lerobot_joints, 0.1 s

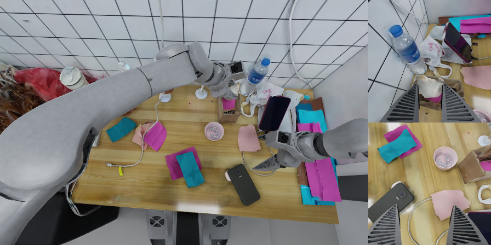R joints 70 -80 -163 -123 41 -37 40, 257 -276 122, 9 29 -95, 96 -29 0, 114. L joints -22 3 112 -54 -67 27 -32, 503 -191 173, 23 -54 -81, -97 -13 -19, 50. Base. Camera 141 -9 788, 34 2 -94, 0 -100 -3
{"right_j1.pos": 69.6, "right_j2.pos": -80.4, "right_j3.pos": -163.4, "right_j4.pos": -122.9, "right_j5.pos": 41.1, "right_j6.pos": -36.6, "right_j7.pos": 39.5, "right_grip.pos": 95, "left_j1.pos": -21.5, "left_j2.pos": 2.6, "left_j3.pos": 111.7, "left_j4.pos": -53.9, "left_j5.pos": -66.7, "left_j6.pos": 26.8, "left_j7.pos": -31.5, "left_grip.pos": 42, "forward.pos": 0.0, "left.pos": 0.0, "turn_left.pos": 0.0}

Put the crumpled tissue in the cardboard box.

{"right_j1.pos": 69.6, "right_j2.pos": -80.4, "right_j3.pos": -163.4, "right_j4.pos": -122.9, "right_j5.pos": 41.1, "right_j6.pos": -36.6, "right_j7.pos": 39.5, "right_grip.pos": 96, "left_j1.pos": -22.6, "left_j2.pos": -1.5, "left_j3.pos": 112.9, "left_j4.pos": -52.9, "left_j5.pos": -65.5, "left_j6.pos": 31.1, "left_j7.pos": -29.3, "left_grip.pos": 38, "forward.pos": 0.0, "left.pos": 0.0, "turn_left.pos": 0.0}
